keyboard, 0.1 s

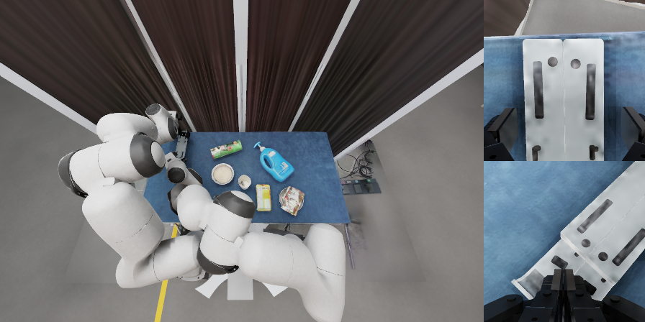R -413 869 340, -39 79 48, 76 -2 65, 1. L -411 863 527, 1 99 15, 100 0 -3, 72. Camera 898, -1 93 38, 100 1 0

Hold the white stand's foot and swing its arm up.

R> x1
